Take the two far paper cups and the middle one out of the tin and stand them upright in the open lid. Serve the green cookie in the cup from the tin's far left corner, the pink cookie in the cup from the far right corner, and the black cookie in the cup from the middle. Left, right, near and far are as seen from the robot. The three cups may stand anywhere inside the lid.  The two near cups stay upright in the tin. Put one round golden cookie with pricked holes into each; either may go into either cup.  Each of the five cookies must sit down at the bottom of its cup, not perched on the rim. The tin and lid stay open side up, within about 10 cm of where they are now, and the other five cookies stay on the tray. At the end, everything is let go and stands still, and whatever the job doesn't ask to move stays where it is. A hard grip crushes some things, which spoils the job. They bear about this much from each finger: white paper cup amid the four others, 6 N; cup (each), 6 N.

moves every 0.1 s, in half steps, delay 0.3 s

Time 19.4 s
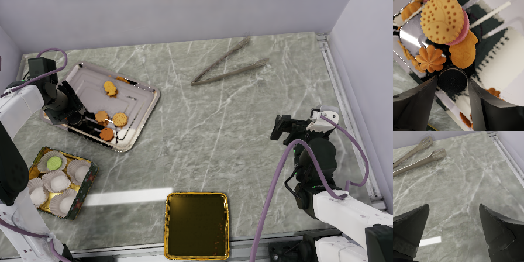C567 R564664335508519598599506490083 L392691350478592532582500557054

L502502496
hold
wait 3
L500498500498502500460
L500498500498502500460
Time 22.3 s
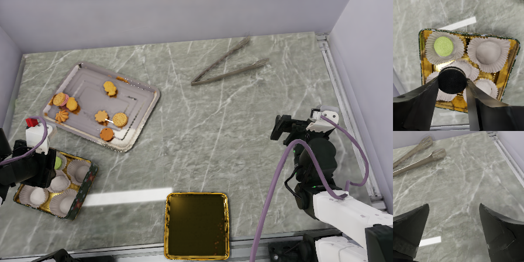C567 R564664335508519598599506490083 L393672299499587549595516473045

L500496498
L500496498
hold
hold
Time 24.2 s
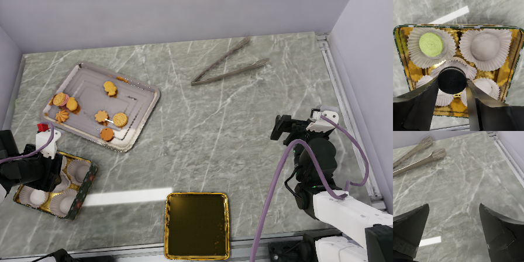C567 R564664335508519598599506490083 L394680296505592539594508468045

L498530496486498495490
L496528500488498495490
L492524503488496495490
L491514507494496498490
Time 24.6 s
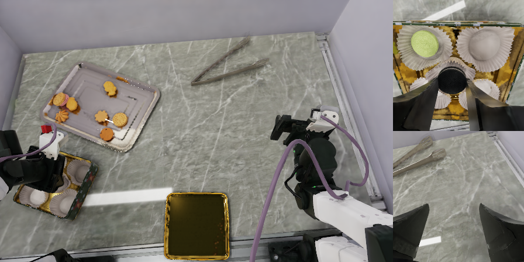C567 R564664335508519598599506490083 L395685295508594533595503468045

L491506511
L493496516
L493494516
L493496514
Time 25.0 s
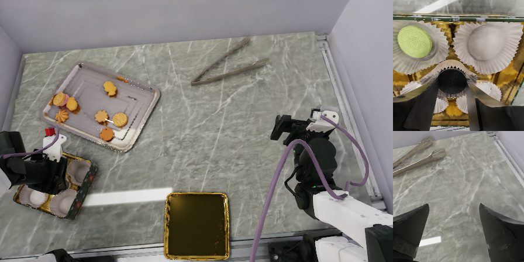C567 R564664335508519598599506490083 L395688294510595529595500469045

L493496514
L493496514
L495494514
L495494510
L498496504
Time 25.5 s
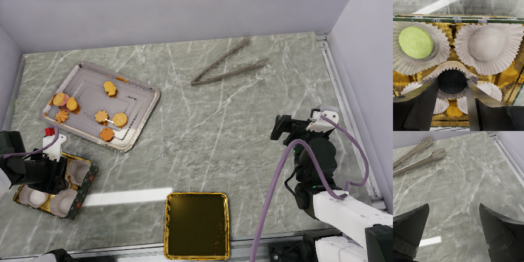C567 R564664335508519598599506490083 L394688294509595529595500469045

hold
hold
hold
L500500498498500500514
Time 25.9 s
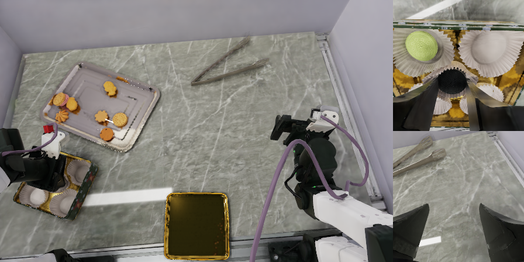C567 R564664335508519598599506490083 L394687296509595530595501469045

L500500498498500500506
L502488496504500502505
L503478490510500505500
L505454490519500509500
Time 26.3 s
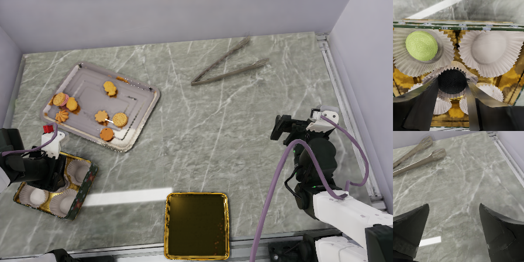C567 R564664335508519598599506490083 L394687296509595530595501469053

L505434488529500514500
L501420510535488514509
L496414534537474511509
L484448583522450497507
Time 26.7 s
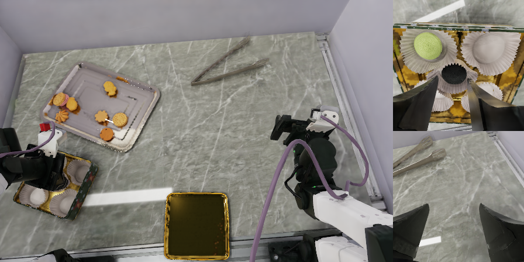C567 R564664335508519598599506490083 L393678298504591542595510471051

L469470630509432485500
L458484672503418478500
L454494679502410474500
L459500668502406474500
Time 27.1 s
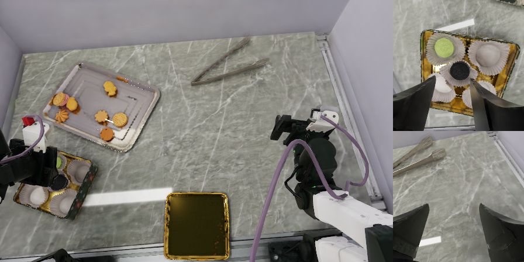C567 R564664335508519598599506490083 L392670305496586550599511488059

L461500664502404472500
L466510654496404472500
L470522644492406469500
L478528621488414469500
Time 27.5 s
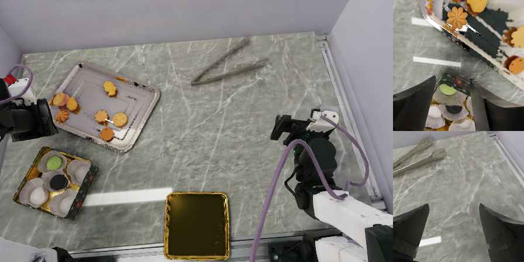C567 R564664335508519598599506490083 L384671336488588547596497529059

L483530599488422471500
L492526564486438477500
L497520540485450483500
L505514508487468489500
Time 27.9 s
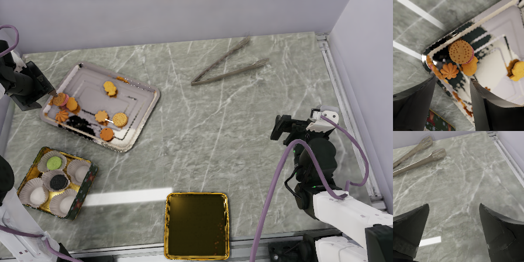C567 R564664335508519598599506490083 L377674362484590541575484564059

L509508491486482495500
L511506479488492499500
L507502486492496501500
L507502492494498504500
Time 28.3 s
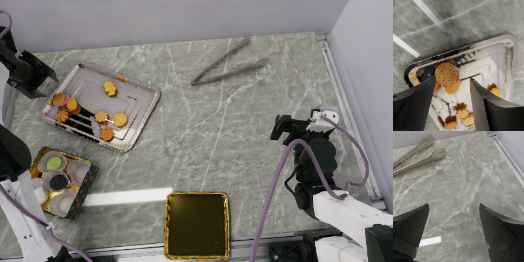C567 R564664335508519598599506490083 L375677369484592536559480578059

L504502494496498504500
L504502496
hold
hold
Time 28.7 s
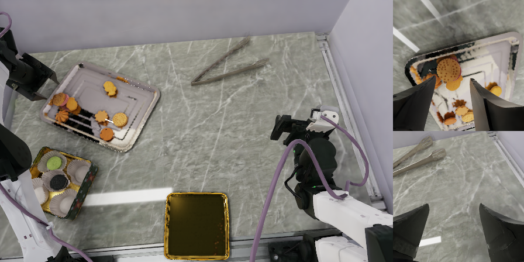C567 R564664335508519598599506490083 L376677367484593533558482580059

hold
hold
hold
hold
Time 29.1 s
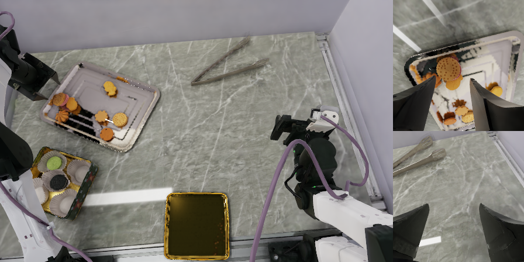C567 R564664335508519598599506490083 L376677367483593532558483580059

L500510498498500500500
L500518498496502500500
L500532496494502498500
L502544494490502497500
L503554492488502497500
L503558492488500495500
L503546492490500497500
L502534494492502497500
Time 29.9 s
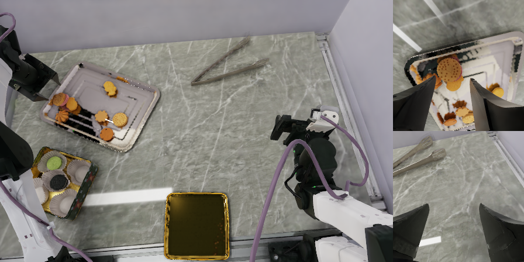C567 R564664335508519598599506490083 L376681367483594529558485580059

L502526496
L502526496
L500524498
L500524498
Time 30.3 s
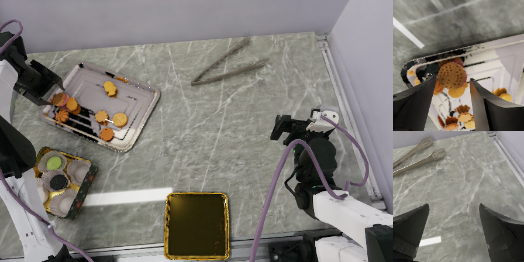C567 R564664335508519598599506490083 L377685366484595527558487581059

L500522498
L500522498
L500522498
L500522498
L500522498
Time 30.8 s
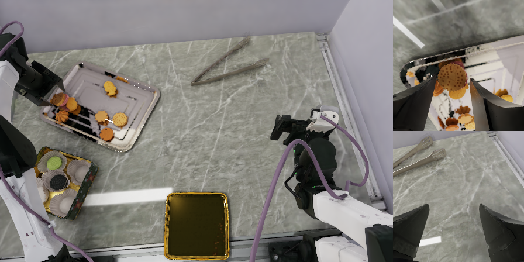C567 R564664335508519598599506490083 L377685366484595526558487581059

L502520496
L502512498
L500504498
L500496502
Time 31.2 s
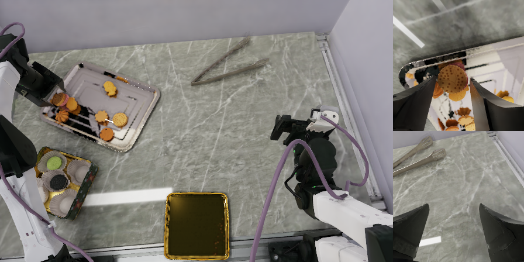C567 R564664335508519598599506490083 L377688366485596525558488581059

L500494502
L500494502
L500496502
L500496502
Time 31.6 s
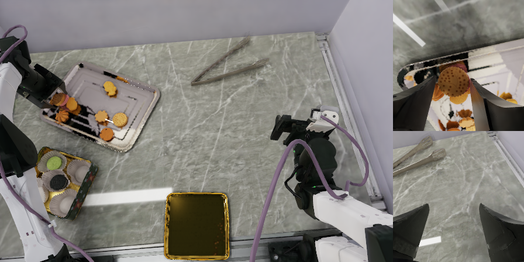C567 R564664335508519598599506490083 L377689366485596525558488581059

L500496502
L500496502
L500496502
L500496502
L500496502500500500460
L500496502500500500460
L500496502500500500460
L500496502500500500460
L500498500500498500460
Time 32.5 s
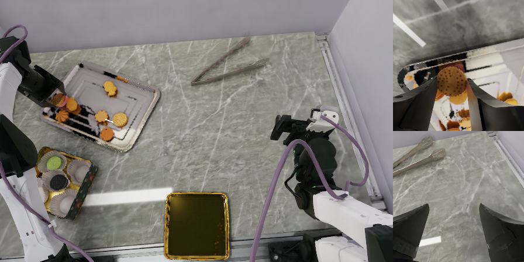C567 R564664335508519598599506490083 L377689366485596525558488581047

L500500498498500500460
L502480494500500500490
L503458490504500500490
L505422482512498503490
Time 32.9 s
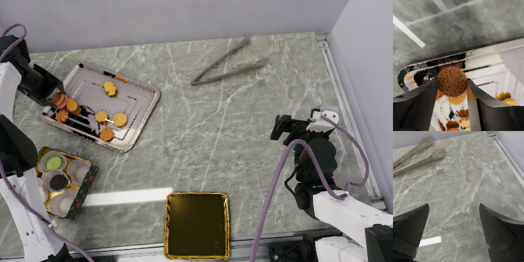C567 R564664335508519598599506490083 L377688366485595525558488581047

L508386472518496507490
L519366431523488512490
L524356407531480518490
L530374376531472522490
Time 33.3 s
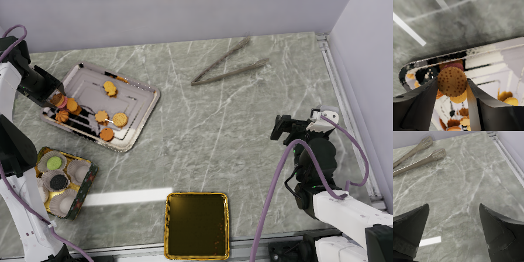C567 R564664335508519598599506490083 L378687362486596522558490581047

L531396374532468524490
L531428370530466524490
L532452360526464524490
L530472352522462524490
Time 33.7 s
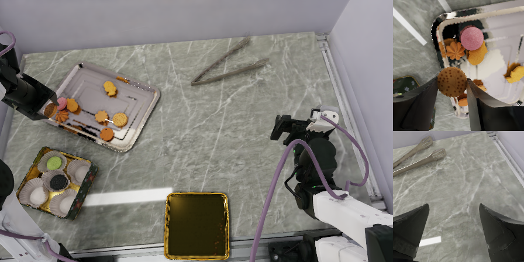C567 R564664335508519598599506490083 L384669342478593528552487584047

L530482348522460524490
L528500348522458524490
L527516343521458521490
L522528357517460519490
